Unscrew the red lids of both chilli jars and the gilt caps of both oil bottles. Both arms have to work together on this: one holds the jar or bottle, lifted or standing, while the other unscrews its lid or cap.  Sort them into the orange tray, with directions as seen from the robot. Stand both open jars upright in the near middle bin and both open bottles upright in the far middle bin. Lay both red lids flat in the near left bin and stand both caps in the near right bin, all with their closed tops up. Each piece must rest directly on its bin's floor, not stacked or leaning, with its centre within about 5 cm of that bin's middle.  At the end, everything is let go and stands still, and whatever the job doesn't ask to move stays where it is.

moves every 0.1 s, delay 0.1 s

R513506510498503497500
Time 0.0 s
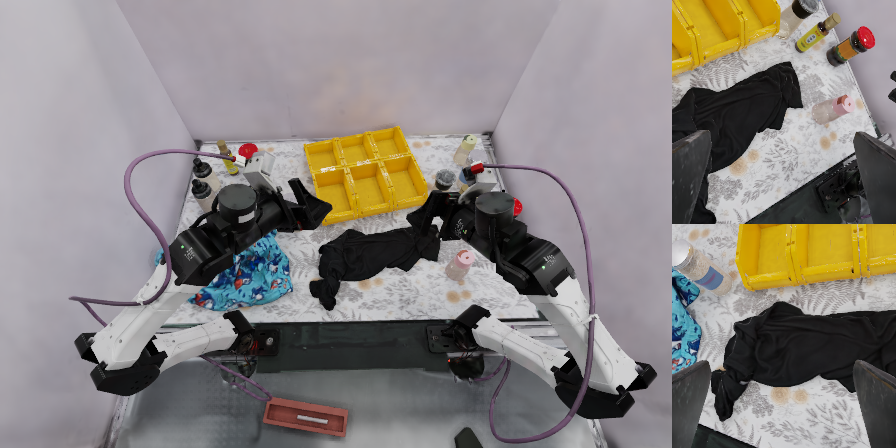C559 R543655354460541582590536526090 L484642352558529576574443465091

R525513521496505494500
R544522535494509489500
R552529543492509485500
R554534546490506482500
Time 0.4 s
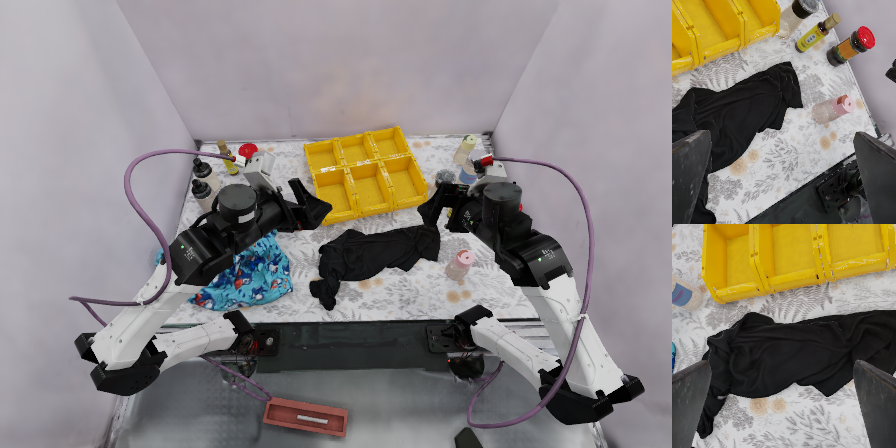C559 R556660364476547585595531510090 L484642352558529576574443465091

R554534547490505482500
R555531548492504482500
R557525550494505482500
R554522551498505483500
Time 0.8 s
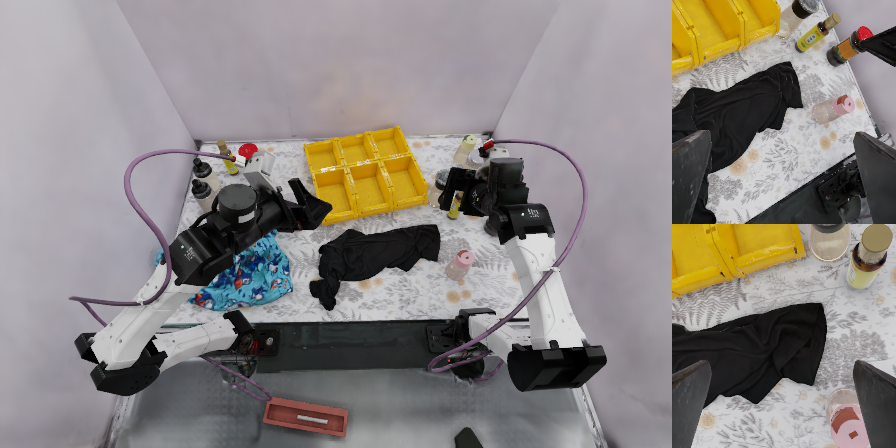C559 R574675379494565576599515495090 L484642352558529576574443465091

R550522553499505483500
R537521549503503487500
R527522544505502490500
R517516534507501493500
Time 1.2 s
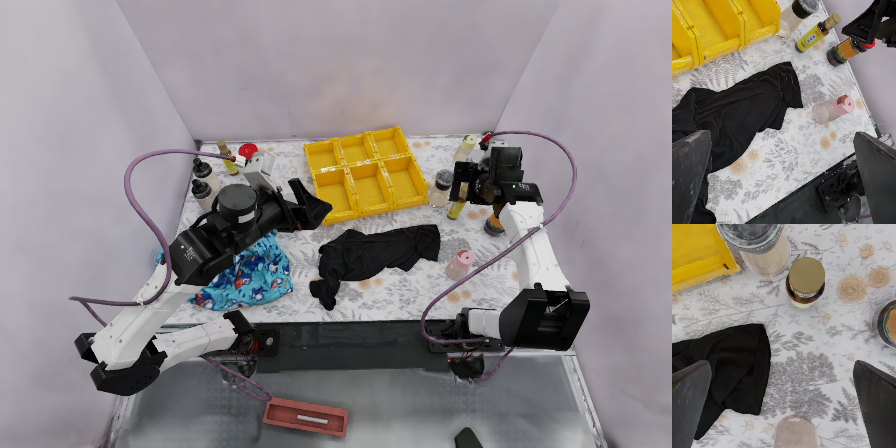C559 R584687392504570571600504491090 L484642352558529576574443465091

R512515526507501495500
R509505518506501496500
R508498513506501497500
R507494510505500497500
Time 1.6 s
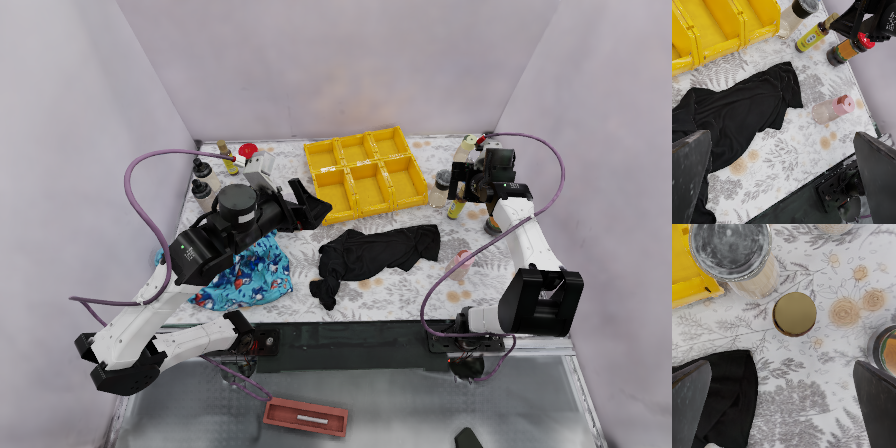C559 R586692397505568573600502491090 L484642352558529576574443465091

R506494507504500498500
R506496505503501498500
R506497504
R505498503
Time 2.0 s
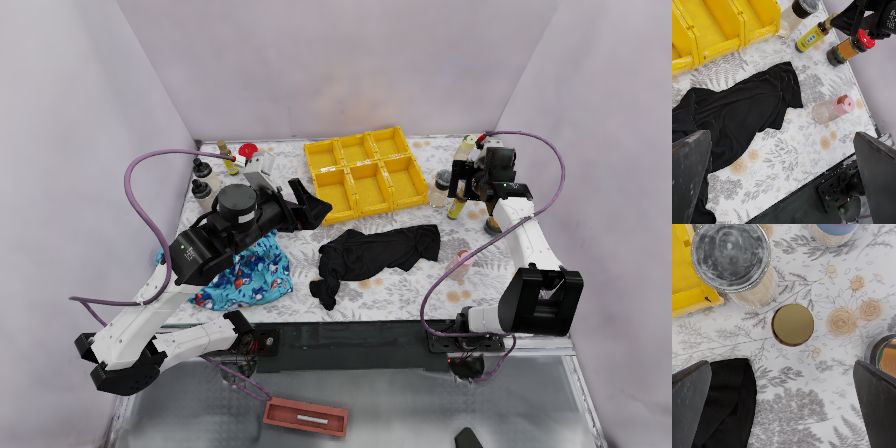C559 R586691398506566575600501491090 L484642352558529576574443465091

R504499502
R503500501
hold
hold
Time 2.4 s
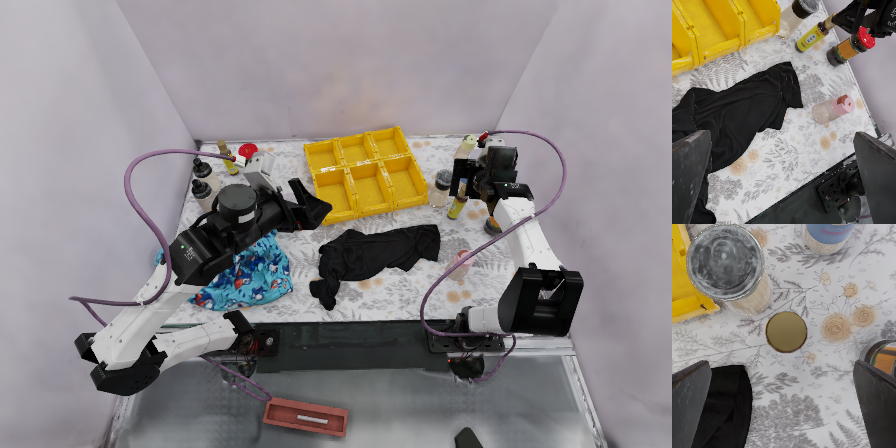C559 R587691399507565576600500491090 L484642352558529576574443465091

hold
hold
R500508505499499500491 L499510500506504502500
R501515511499499500491 L498520500513508504500
R502522515499499500484 L497534500522514508500
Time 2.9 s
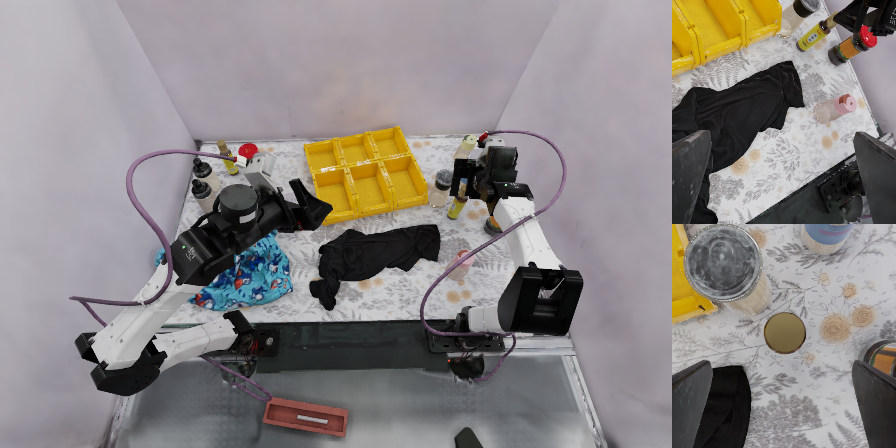C559 R588692400507566575600500491082 L484648352559531575576446463091

R502525516500499501490 L495531500532518507500
R501519514501500501483 L497524501539522506500
R500512512503499501489 L501522501542525506500
R499503509503499500492 L507522502544527507500
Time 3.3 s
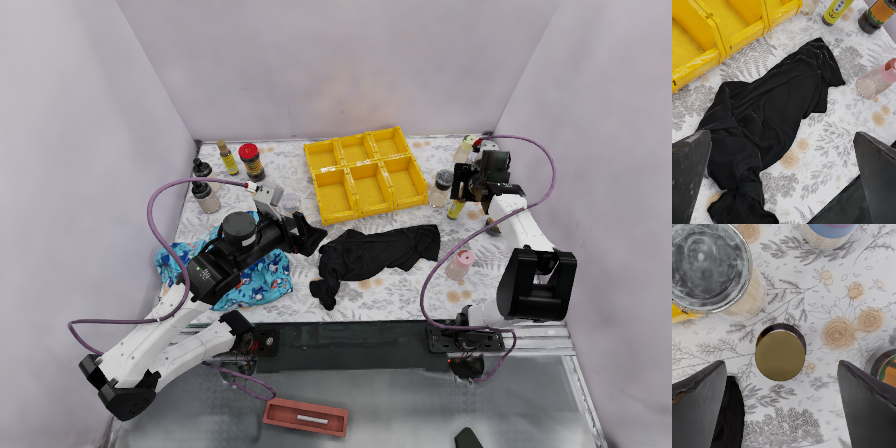C559 R589701403507568573600499490064 L480666351567522571573465441091

R499498507503499500500 L511525502545528507500
R499496505503499500491 L518522504537524505500
R498496503502499501491 L522513506531518502500
R498497502502499501486 L523497507524512498500
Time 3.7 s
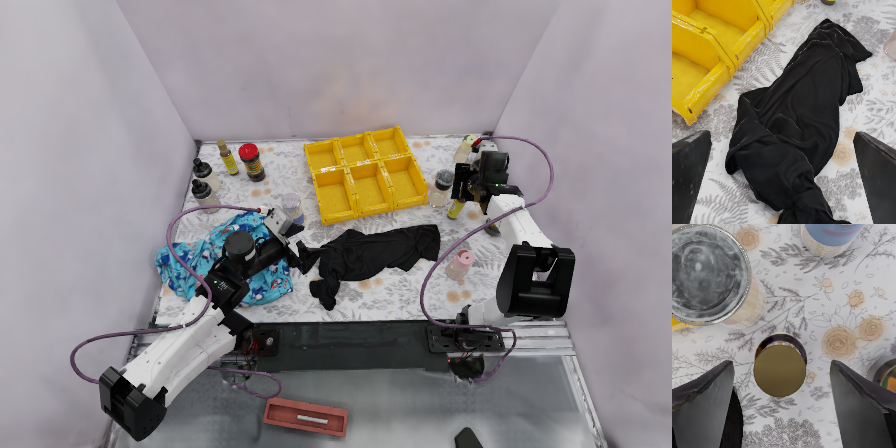C559 R589701404508567574600499491055 L482682353580512559560489421091

R498498501501499501491 L520493509518507496500
R498498501501500501460 L513488505513505496500
R499498500500500501460 L507484503511503496500
R499498500500500501463 L504484501509502496500
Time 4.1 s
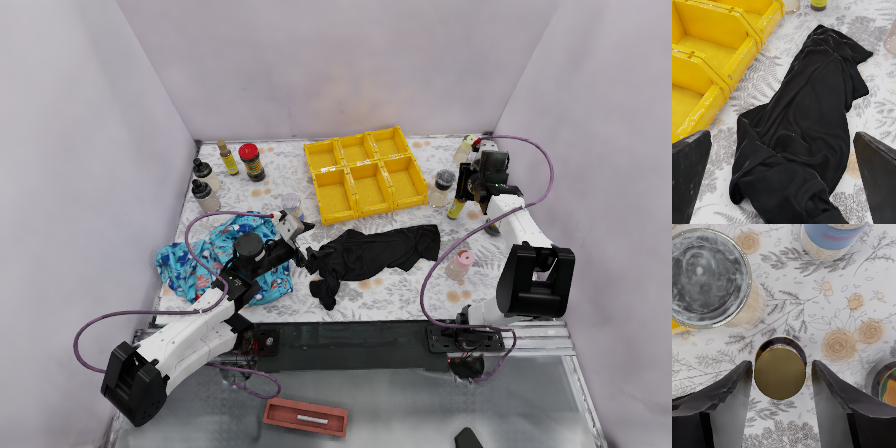C559 R589701404508566575600499491028 L487684355583507556556496417091

R499498500500500501474 L502488500507502497500
R499499500500500501474 L502491499505502498500
R499499500500500500474 L501493499504501498500
R499485500 L501495499503501499500
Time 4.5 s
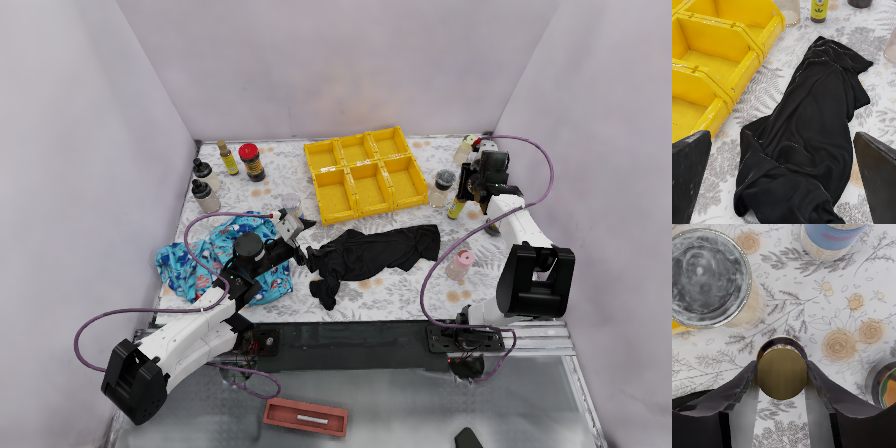C559 R589701404508566575600499491028 L487682356583503555555498417091

R499471500 L500497499
R499450500 L500498499
R500429503
R496414505505498500490
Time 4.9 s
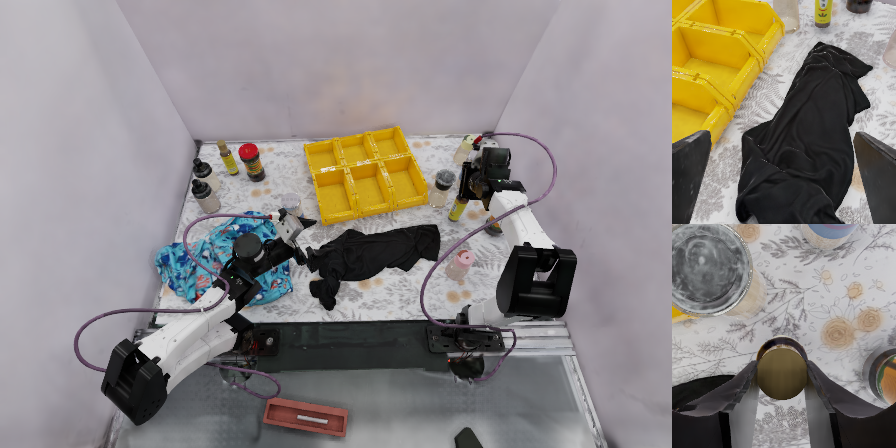C559 R589694403507569572600499491028 L487681355584501555555499416091

R491413502505497500490
R468437488502489500490
R445460477499481500490
R423482467498473500490
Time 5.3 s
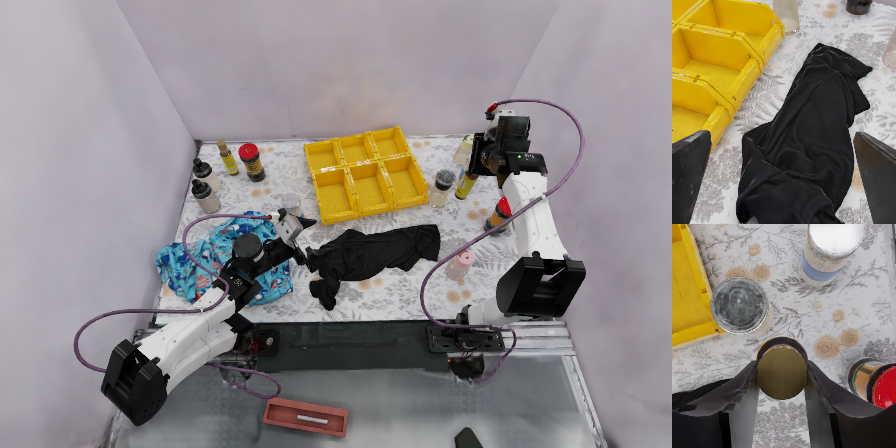C559 R584674404504566575600500496028 L487681355584501555555500416091

R413484461500469500490
R414479461504468501490
R417482462506469501490
R419489464505470501490
